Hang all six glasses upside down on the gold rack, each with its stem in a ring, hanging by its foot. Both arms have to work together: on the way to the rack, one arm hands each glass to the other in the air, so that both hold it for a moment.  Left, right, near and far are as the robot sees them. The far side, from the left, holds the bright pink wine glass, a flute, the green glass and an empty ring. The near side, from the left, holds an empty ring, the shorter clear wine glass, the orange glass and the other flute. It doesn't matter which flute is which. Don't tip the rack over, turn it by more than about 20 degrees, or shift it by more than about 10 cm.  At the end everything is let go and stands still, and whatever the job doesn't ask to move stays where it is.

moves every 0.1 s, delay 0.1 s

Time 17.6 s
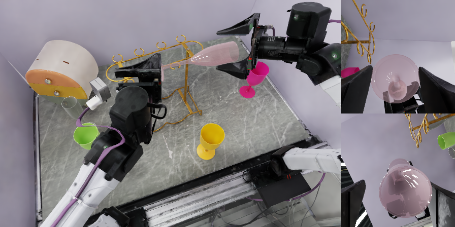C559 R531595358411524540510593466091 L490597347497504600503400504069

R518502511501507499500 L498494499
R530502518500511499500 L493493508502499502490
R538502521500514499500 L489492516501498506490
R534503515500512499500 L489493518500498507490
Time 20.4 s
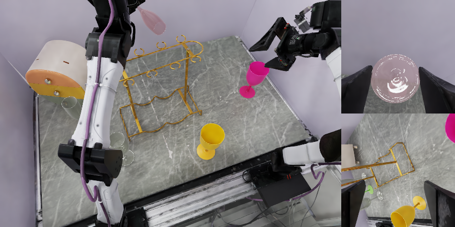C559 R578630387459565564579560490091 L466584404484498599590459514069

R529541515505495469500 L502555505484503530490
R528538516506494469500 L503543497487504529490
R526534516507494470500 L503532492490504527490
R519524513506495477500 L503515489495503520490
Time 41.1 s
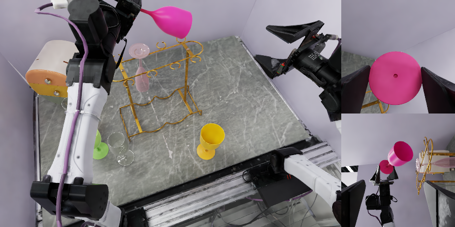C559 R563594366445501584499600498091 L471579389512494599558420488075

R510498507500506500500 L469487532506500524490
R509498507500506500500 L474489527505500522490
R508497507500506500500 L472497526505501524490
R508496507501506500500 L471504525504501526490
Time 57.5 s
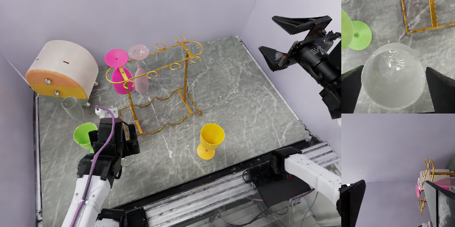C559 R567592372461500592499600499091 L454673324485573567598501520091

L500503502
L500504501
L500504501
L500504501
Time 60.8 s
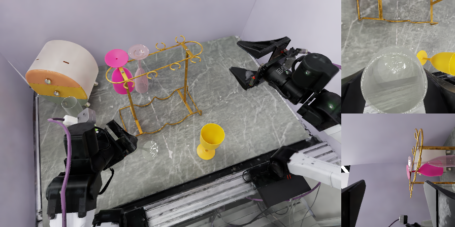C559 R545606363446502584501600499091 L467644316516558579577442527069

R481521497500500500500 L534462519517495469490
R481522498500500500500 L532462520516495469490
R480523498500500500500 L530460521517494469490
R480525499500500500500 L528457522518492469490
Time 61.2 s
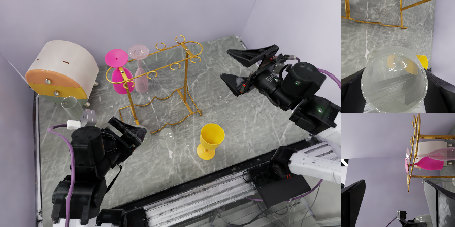C559 R539610360442500581500600500091 L476640319527546585558422523069

R480525498500500500500 L526455522519492468490
R481523498500500500500 L524454522519491468490
R488518500 L514457518516491475490
R491514500500501501500 L512456517516491476490
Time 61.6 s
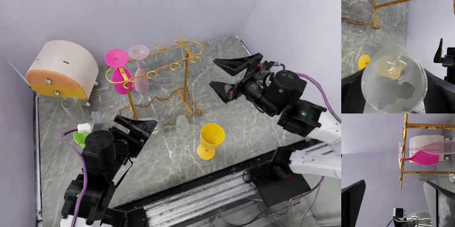C559 R531616358439502579502600499091 L485637323532532589538409518069

R492514500500501501500 L510456515516492478490
R490517499 L510460514515493478490
R492518500 L507465511513494482490
R494516501499501499500 L505466510512494483490
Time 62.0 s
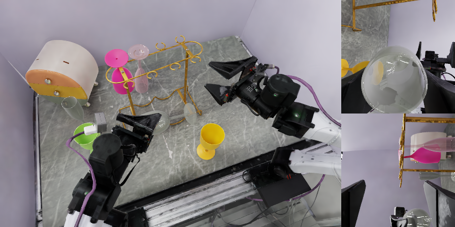C559 R528618357438500578500600500091 L488633326532520593523404513069

R496515501 L505467509511495484490
R495516500499500499500 L506468508511495484490
R494518499 L506469508511496485490
R494518500 L506470507511496485490
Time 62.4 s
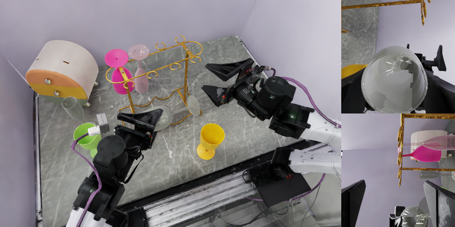C559 R526618357437499578499600501091 L490630328530514594514402510069

R494517500 L505470506510496486490
R497516501 L503471504509496488490
R499514502 L501472503508497490490
R501513502 L499475502508497492490
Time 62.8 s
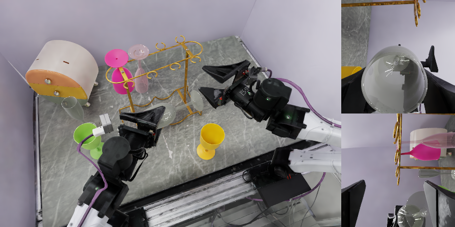C559 R525619356437499577499600501091 L492629329529509595508401507069

R501513502 L499477502507498493490
R501514502 L499479501506499494490
R501514502 L500480501506499494490
R501513501 L500481500505499495490
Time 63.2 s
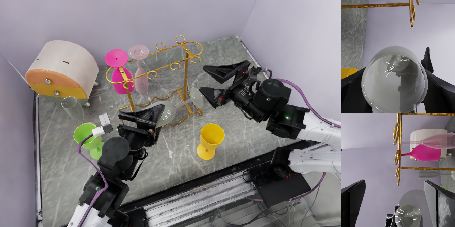C559 R525621356437500578500600501091 L492627330528506596505400505069

R501507501 L500484500504499496490
R500503500 L500489499503500497490
L500492500
L500494500
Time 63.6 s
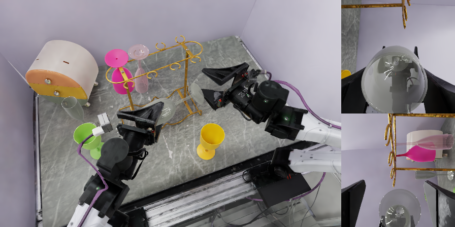C559 R525622357438501578501600500091 L492624330528502596502400502069

L500496499
L500498499
L500498500
L500498499
L500498499
L500498499
L500498500
hold
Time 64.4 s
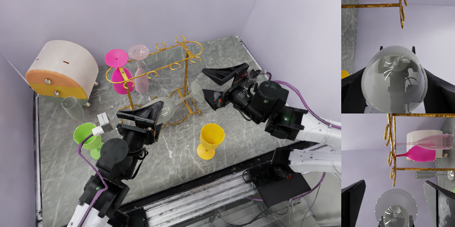C559 R525623357438501578501600500091 L492623330528501596501400501069

hold
hold
hold
hold
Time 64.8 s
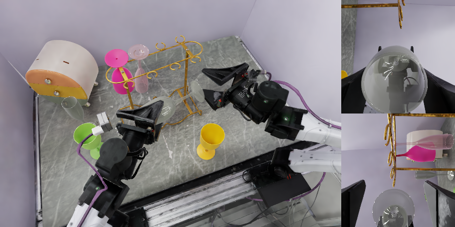C559 R525623356438501578501600500091 L492623330528501596501400501069

R496500495500496500500
R492499490500494500500
R490499485500492500500
R488499483500491500500
R490499484500492501500
R492499486500493501500
R493499487500494501500
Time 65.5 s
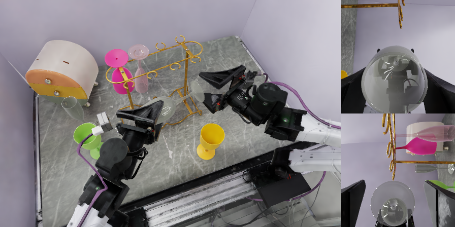C559 R522623352433501574501600500091 L492623330528501596501400501069

R493498488500494500500
R493498488500494500500
R494498489500494500500
R495497491500495500500
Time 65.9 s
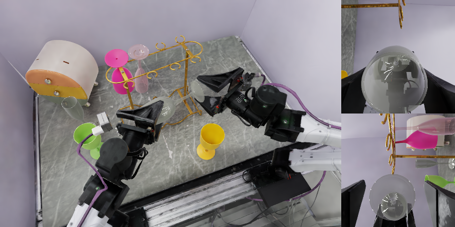C559 R520623350431501572501600499091 L492623330528501596501400501069

R496497493500496500500
R497497495
R498497496
R498497497
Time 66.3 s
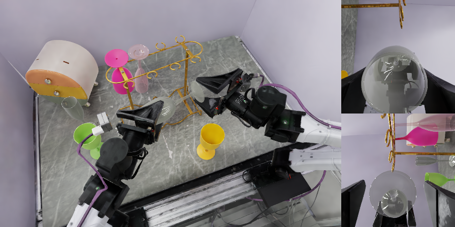C559 R520623349430501571501600499091 L492623330528501596501400501069

R498498497
R499498497
R499498498
R500497499
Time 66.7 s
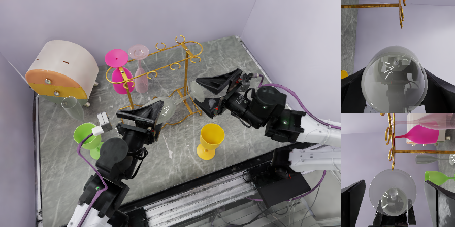C559 R519623348428501570501600499091 L492623330528501596501400501069

R500498500
R501497500
R501497501
R501496501
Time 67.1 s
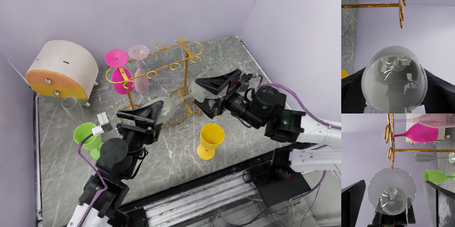C559 R519624348428502569502600499091 L492623330528501596501400501069

R501496501
R501496501
R501498501
R501498501
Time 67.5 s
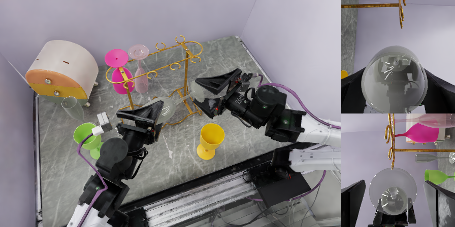C559 R519623348428502569501600499091 L492623330528501596501400501069

hold
R500498500500501501460
R500499500500501501460
R501500501500501501460
R500500500500500500460
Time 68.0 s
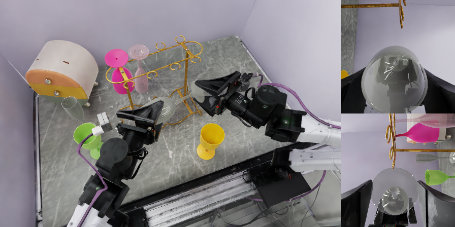C559 R519623348428501569501600499069 L492623330528501596501400501069

R500500500500500500460
R500500500500500501460
hold
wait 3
L500500500500500500524
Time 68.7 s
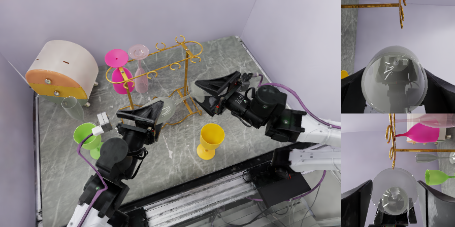C559 R519623348428501569501600499069 L492623330528501596501400501069

L500500500500500500524
L500500499500500500523
hold
L500502500
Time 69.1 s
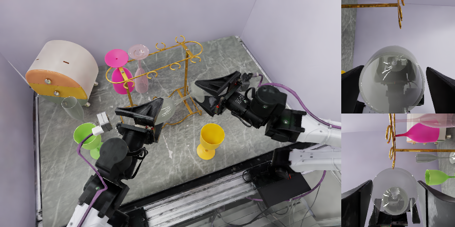C559 R519623348428501569501600499069 L492622330528501596500400501091

L499502500
L499502500
R501499501 L490502497499497501500
R503498502 L480502495499494501500
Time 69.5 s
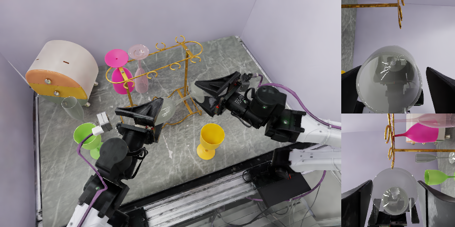C559 R519623348428502569501600499069 L492622330528501596500400500091

R501493509503501498490 L467503491499490501500
R499489515506501496490 L457506490498486502500
R498488517507501495490 L462511492497487502500
R495484513511499490490 L463516493494489505500
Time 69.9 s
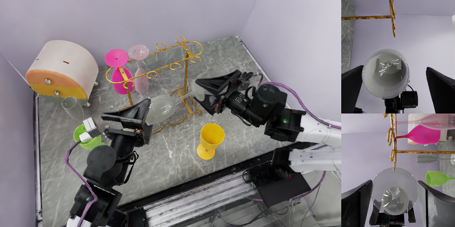C559 R519622351429500570501600501069 L480619326516497599499400497091

R493482506515497486490 L463521495492490507500
R491480500519494483490 L462524495489492511500
R489479497521492481490 L467527495487495515500
R487481495522491480490 L476527494485501518500
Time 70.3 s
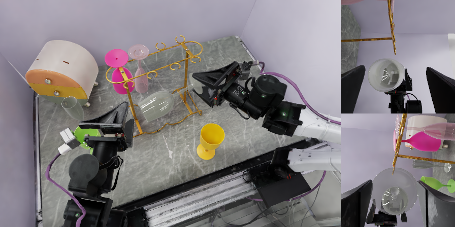C559 R517617352426498568512598515069 L466620325501500600504400500091

R485484494523490479490 L481529493484504520500
R484486493523489479490 L485531494482507521500
R483488492523489479490 L487533495481509522500
R483488491522488479490 L488535497479510522500
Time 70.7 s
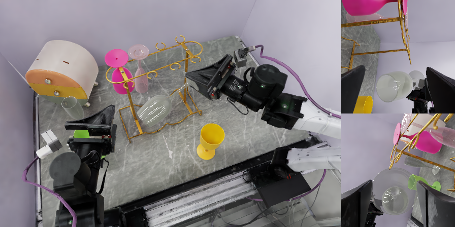C559 R512613351420499560526590536069 L456623323497511599521403511091

R482487490522488479490 L488536496479511523500
R482488489523488479490 L489535496479511523500
R481489488523488479490 L489534495480511524500
R480491486523487479490 L488533495480511524500
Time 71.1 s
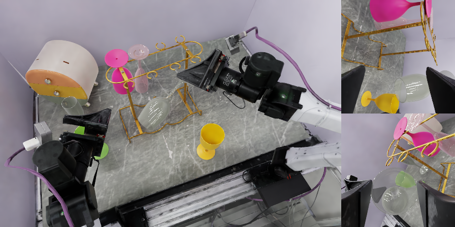C559 R507609350415502553536575555069 L451629324498527596542413525091

R480492485522486478490 L486532494480510524500
R481492486522486478490 L483532494480510525500
R482493487522487478490 L483532494479509525500
R483495487522487478490 L482532493479509525500
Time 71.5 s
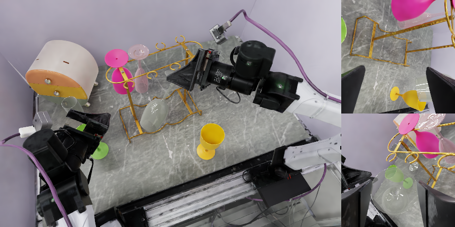C559 R500606347411508544541556572069 L446635324498541591562429534091

R483497488522487478490 L480531493479508525500
R484499490522487478490 L478531492479507526500
R485500492522487478490 L478531492479507526500
R486501495522488478490 L479529491479507526500
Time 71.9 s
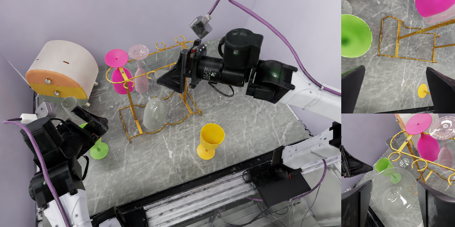C559 R493604345409517537540533585069 L439642324492555583577451540091

R487502497522488478490 L479527491480507525500
R488504500519490480490 L478527492480506524500
R491507502516491482490 L480525492481506522500
R495508502511493485490 L484521492484505518500
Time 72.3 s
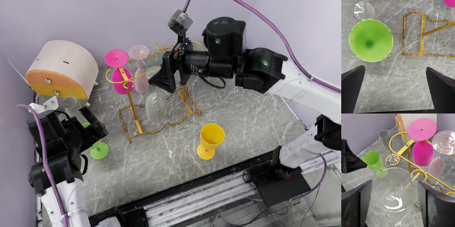C559 R488604347409526533537511592069 L434648324485564575588474540091

R498507502507495489490 L487516492486504515500
R500505502504497492490 L489513492489502512500
R501502504503498495490 L491512493490502510500
R501500506502499496490 L493512493490502509500
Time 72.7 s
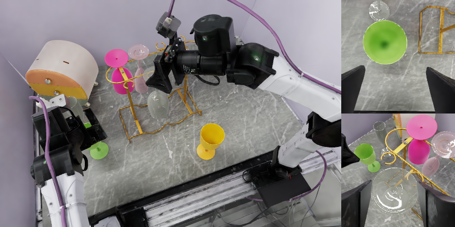C559 R486607348411532532535504594069 L431650323479568570591488539091

R500499507502499497490 L493513493490502508500
R499499507 L494513494490502508500
R501499506501500498490 L495512494491502506500
R502498505 L497510494493501504500
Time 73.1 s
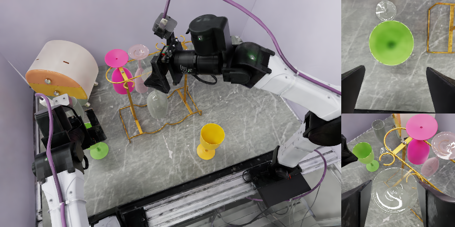C559 R485608349411533532535503594069 L430651323476569568592495538091

R503495503 L498509494494501503500
R504494502 L499508494495501502500
R504494502 L499508494495501502500
R504495502 L500508494495500501500
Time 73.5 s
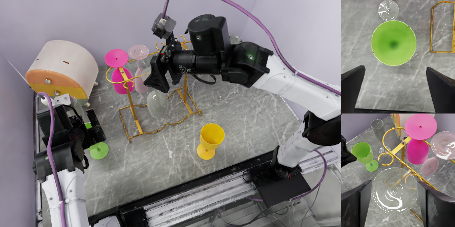C559 R485608350411533532535503593069 L429652323475570567593497537091

R503496502 L500508495495500501500
R502499502 L501507495496500500500
R501502500 L500506497497500500500
R500504499 L500504498
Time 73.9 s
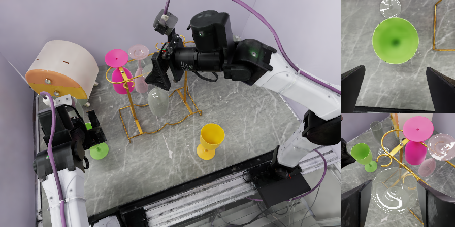C559 R486606350411533533536502593069 L429653322474572565593500537091

R500502499 L500503499
L500502499
L501502500
L501502500
